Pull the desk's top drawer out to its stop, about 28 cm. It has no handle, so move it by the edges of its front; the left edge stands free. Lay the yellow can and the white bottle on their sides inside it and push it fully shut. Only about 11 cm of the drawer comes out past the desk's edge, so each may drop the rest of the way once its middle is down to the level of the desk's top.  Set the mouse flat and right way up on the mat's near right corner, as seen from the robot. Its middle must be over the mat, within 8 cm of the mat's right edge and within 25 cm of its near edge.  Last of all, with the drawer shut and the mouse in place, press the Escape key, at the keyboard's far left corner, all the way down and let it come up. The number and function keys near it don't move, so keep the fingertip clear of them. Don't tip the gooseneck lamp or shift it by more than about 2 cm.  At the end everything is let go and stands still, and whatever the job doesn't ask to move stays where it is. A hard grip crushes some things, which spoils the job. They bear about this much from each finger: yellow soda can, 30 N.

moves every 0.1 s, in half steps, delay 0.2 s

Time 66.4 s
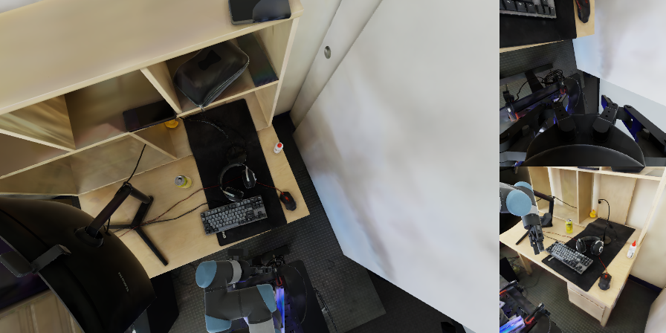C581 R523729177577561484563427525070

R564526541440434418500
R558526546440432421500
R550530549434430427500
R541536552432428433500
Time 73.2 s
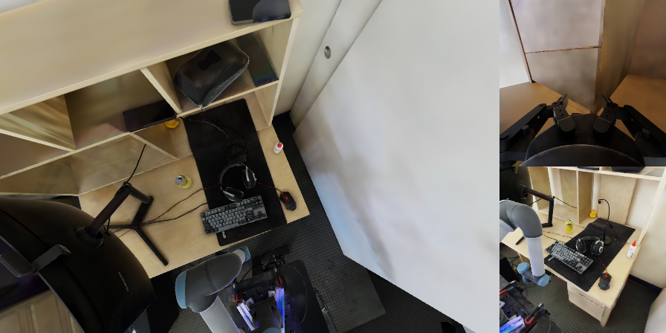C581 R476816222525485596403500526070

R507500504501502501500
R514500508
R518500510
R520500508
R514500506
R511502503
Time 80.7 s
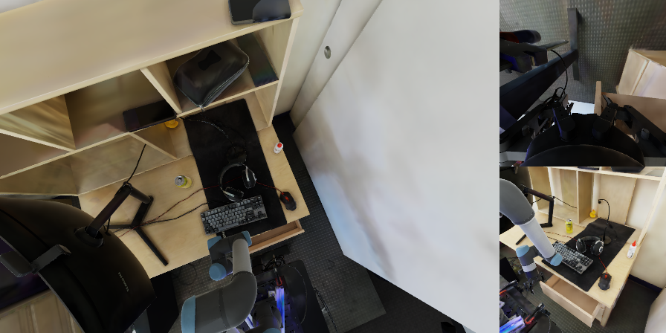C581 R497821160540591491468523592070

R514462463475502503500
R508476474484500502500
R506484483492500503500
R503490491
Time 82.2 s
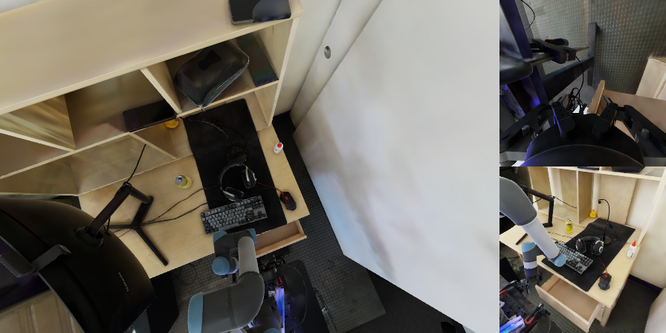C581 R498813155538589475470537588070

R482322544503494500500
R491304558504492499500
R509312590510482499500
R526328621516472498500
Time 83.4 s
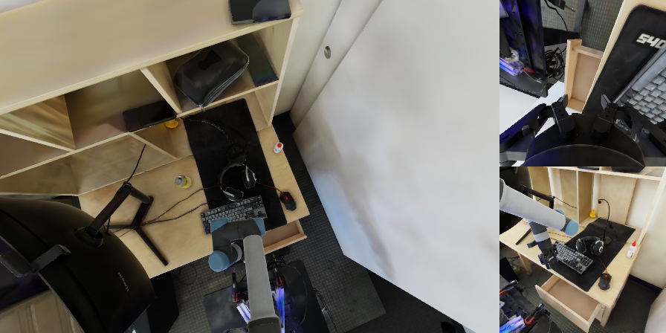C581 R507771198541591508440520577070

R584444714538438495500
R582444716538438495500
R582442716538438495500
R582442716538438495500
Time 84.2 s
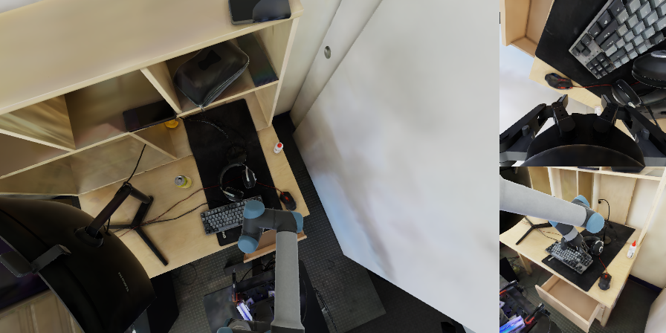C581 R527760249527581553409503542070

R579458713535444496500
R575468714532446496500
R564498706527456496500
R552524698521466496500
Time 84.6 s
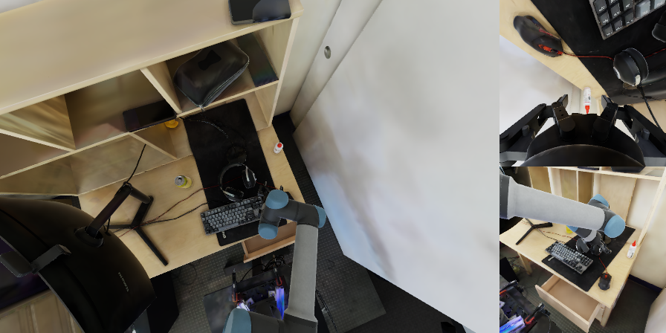C581 R537755275513571569402499519070

R536538660514476497500
R522544626510486499500
R512534582506492500500
R505522549
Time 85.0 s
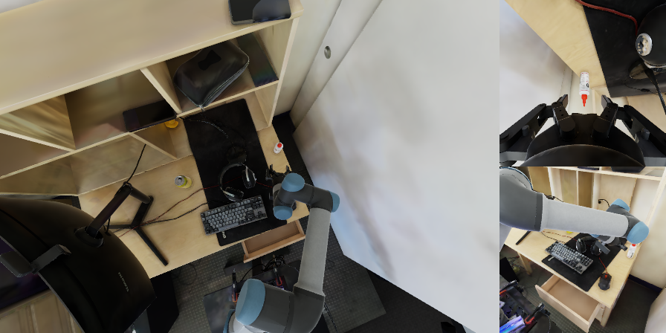C581 R543758297504565576400500506070

R502512527
R500504514
R499500507
R497498503
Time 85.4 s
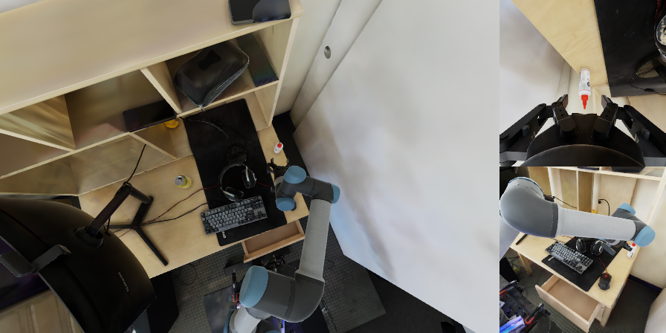C581 R544761303503564576400499505070

hold
hold
hold
hold
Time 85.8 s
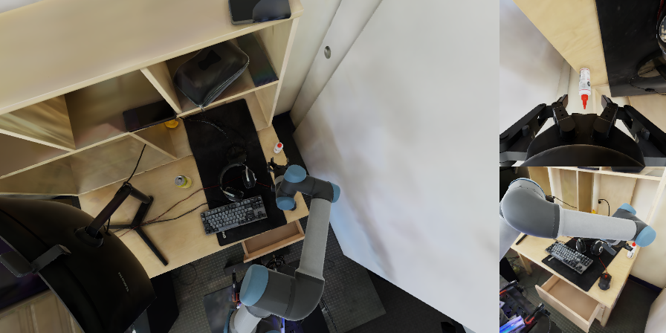C581 R544761303503564577400499504070

R499512516
R500526531
R500556565
R502580595
R504590605
R502592606
R502580589
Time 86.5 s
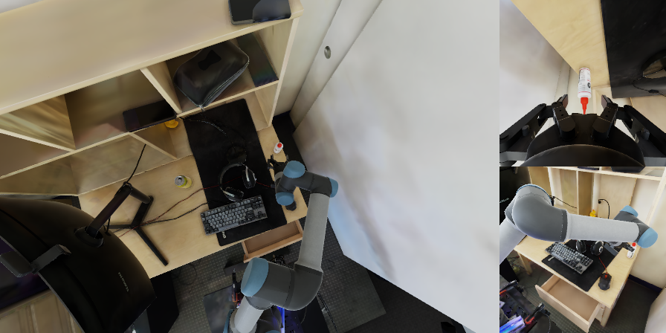C581 R544767312503564577400500504070

R501566574
R500546551
R500530531
R500518517500500500460
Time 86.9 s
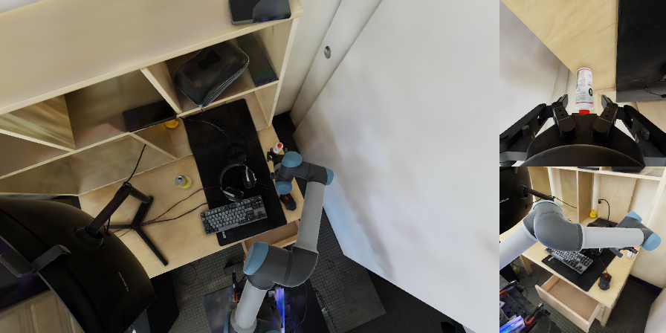C581 R544776322503564577400500504070

R500510508500500500460
R499506504500500500460
R499504501
R499504501500500500460
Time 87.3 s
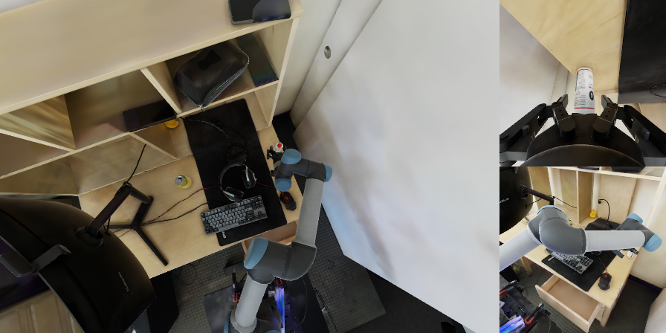C581 R544778324503564577400500504061

R500502500500500500460
R499478499500500500461
R499452496500500500461
R498412470500500500461
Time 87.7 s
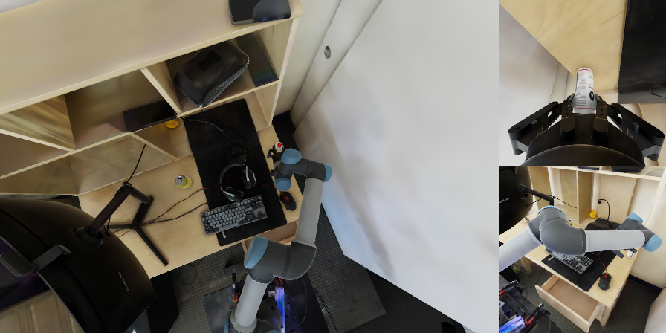C581 R544778324503564577400500504038

R498376448
R498374436
R500384432
R502416449
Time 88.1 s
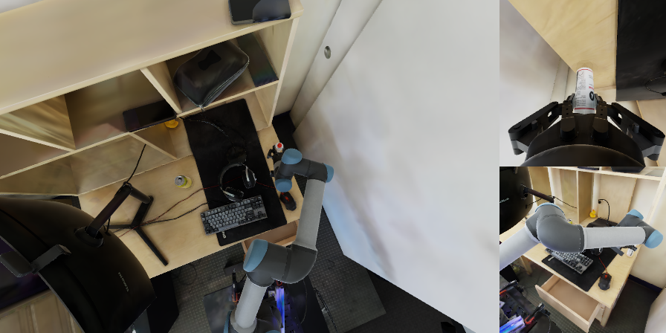C581 R544769321502565576400499504038

R504442465
R506464480
R506476489
R507482493
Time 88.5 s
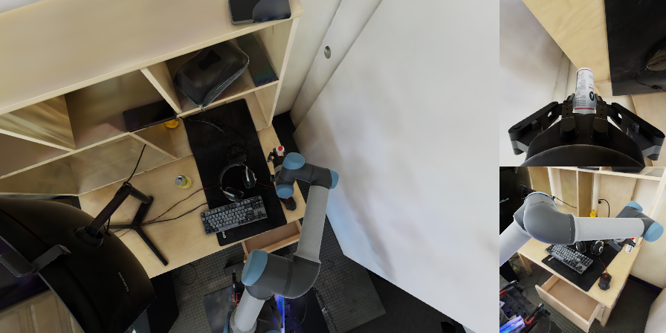C581 R543761315502565576400499504038

R507484496
R506486497
R504490499
R503494500
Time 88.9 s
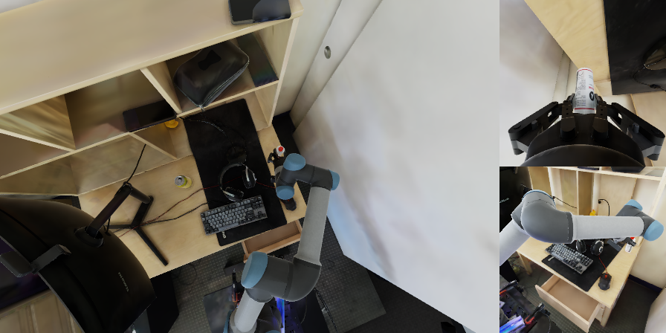C581 R543759314503564576400500504038

hold
hold
hold
R499504501
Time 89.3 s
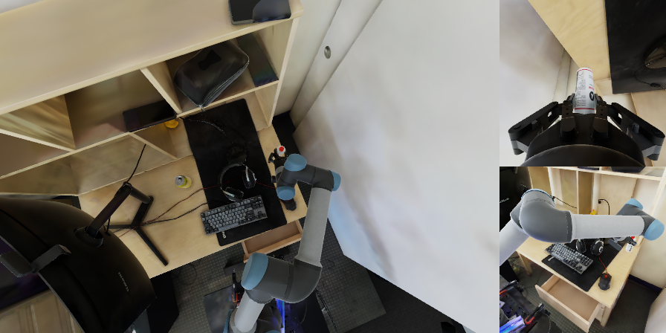C581 R544758314503564577400500504038

R499504501
hold
R499504501
R499504501
R499504501
R500504500
R499504499
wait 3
R501502476493504504490
R504502456486508509490
R511500409473518519490
R516494370463526526490
R521490333452534534490
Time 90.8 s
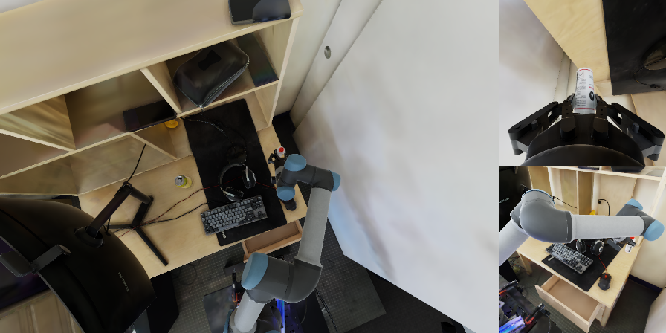C581 R544759311503567574400498506038

R524488307444540540490
R527486293437544544490
R527486285434546547490
R528484281432548549490
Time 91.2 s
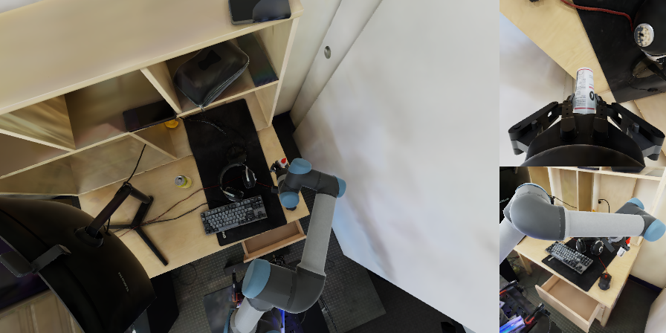C581 R546760291501581558403486521038

R527484279431548550490
R525484278431548550490
R524484279428548550490
R524482279430548549490
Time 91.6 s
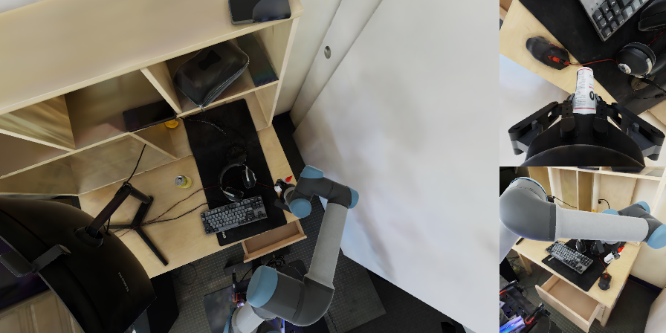C581 R549759265492594533414477545038

R523482281430548549490
R523490281431548550490
R521498282432548549490
R520522289434548547490
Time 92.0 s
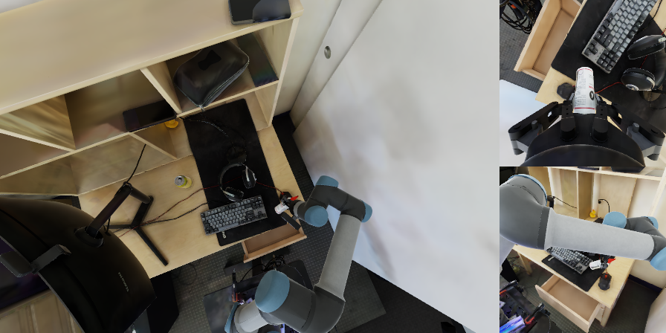C581 R552759238476597507430478567038

R518544296434546547490
R516582319439542544490
R513614339444540540490
R510648375454532533490
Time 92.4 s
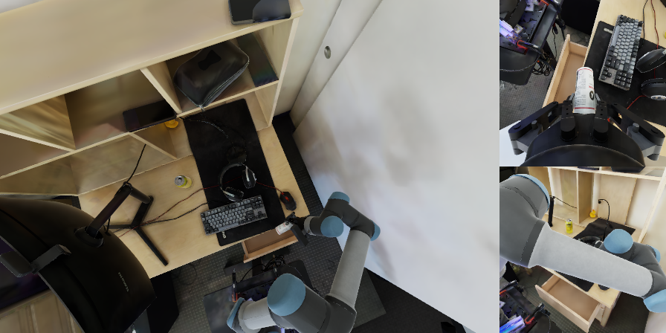C581 R554763213457589487448487584038

R508672404462526527490
R505670438473518519490
R503662460483512511490
R503634477492508506490
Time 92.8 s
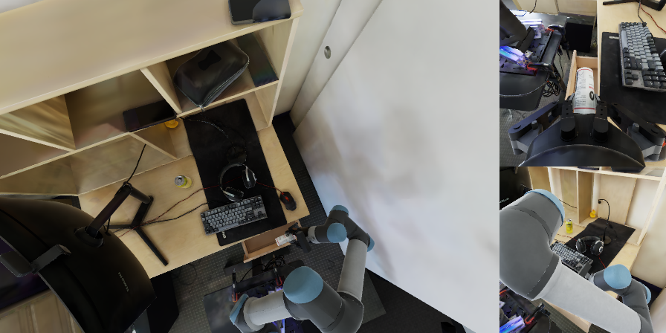C581 R556781199443579477460498592038

R501610487496504504490
R501574493
R501546496
R501524499
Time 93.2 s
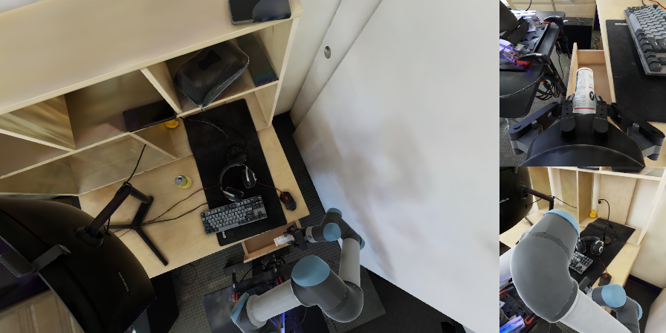C581 R555797196440577476463500593038

R503512500
R503504500
hold
R503496500501500499514
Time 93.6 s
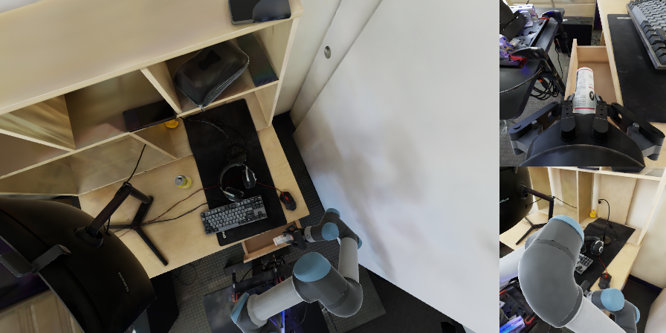C581 R555800196440576476463500593038

R501494501501500499513
R501494501501500499513
R500494500500500500513
R500494500500500500513
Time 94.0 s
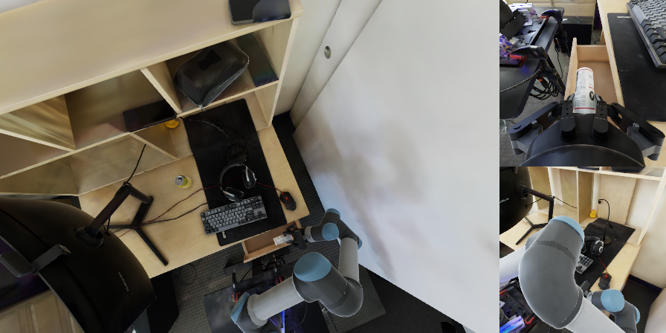C581 R556800196440576476463500593038

hold
hold
hold
hold
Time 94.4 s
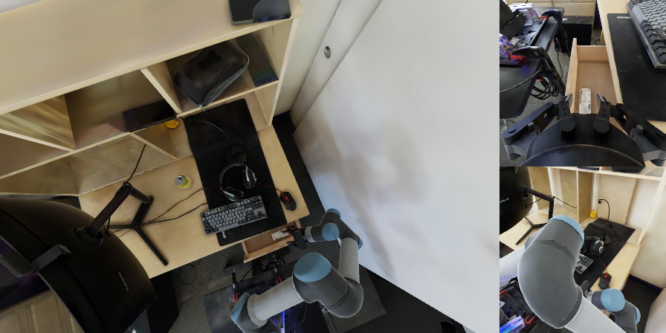C581 R556800196440577476463500593051

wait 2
R500480500
R500458500
R497412500
R496374501
R469348509507496493533
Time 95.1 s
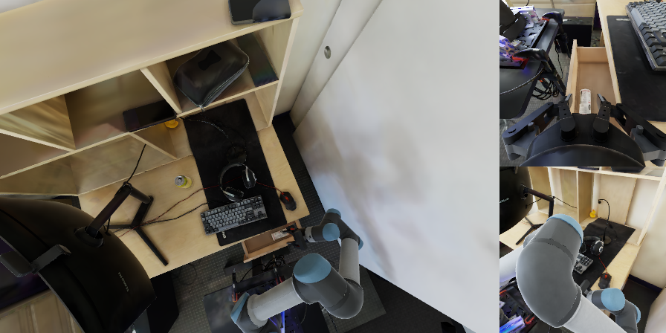C581 R556796196440576476463500593051

R442334516514492489533
R397356530524484481533
R360382539535478476533
R329416548544474470525
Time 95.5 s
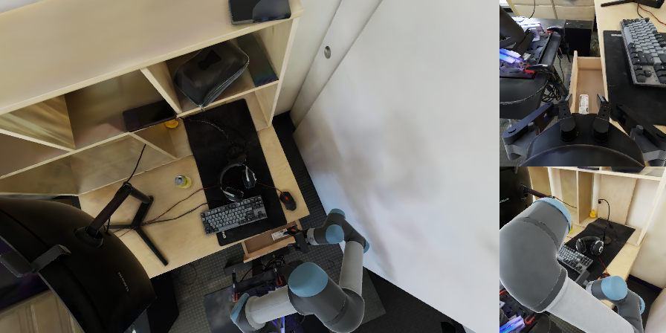C581 R552778197443579478461498592060

R311442552548470466510
R301458557553468463500
R297466558555466461500
R294470558558464461500
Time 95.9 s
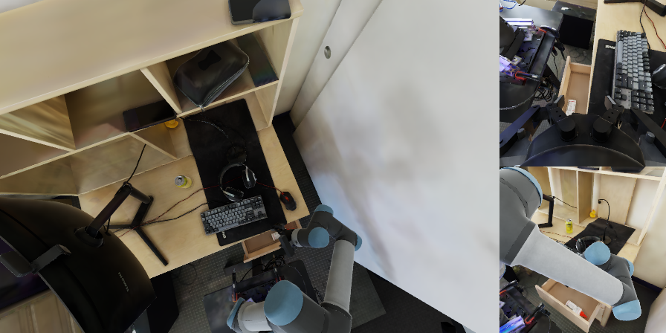C581 R532768203456589487450488586084

R294470558559464460500
R293470559561464459500
R293470559561464459500
R291470561562462457500
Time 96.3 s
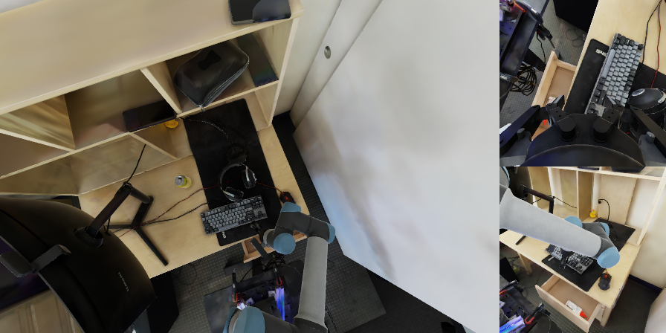C581 R508765210472596504435478573084

R291468561563462459500
R290468562563462459500
R290466562563462459500
R287464562563464459500
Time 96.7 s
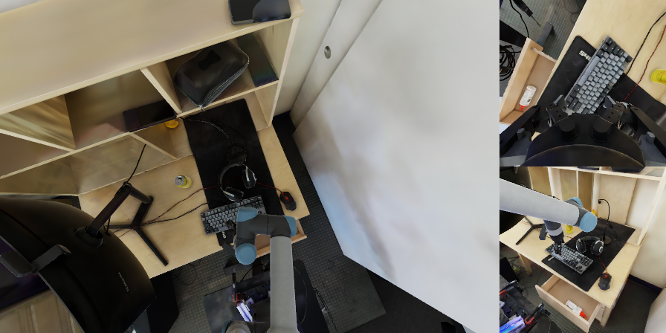C581 R484762217488596525421476556084

R287464562562464460500
R285466561562464460500
R287468559559464460500
R285470558558464461500
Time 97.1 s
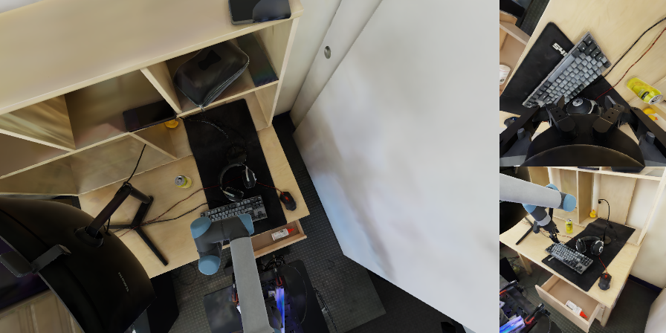C581 R459758225498588548409479536084

R285470558556466460500
R288478567553466463500
R293486574552468464500
R324512593544474470500
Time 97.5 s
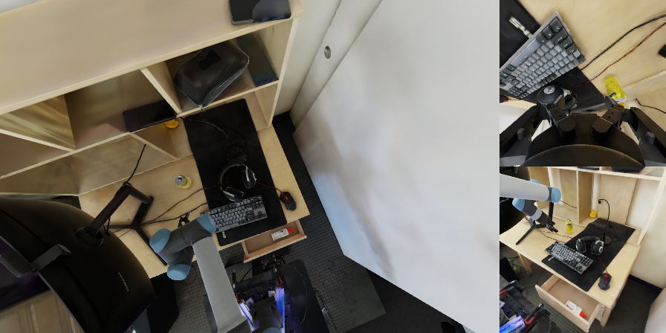C581 R434753233503574568402488518084

R355536610535478476500
R402548603524486484500
R437552592515492490500
R464542562508496494500
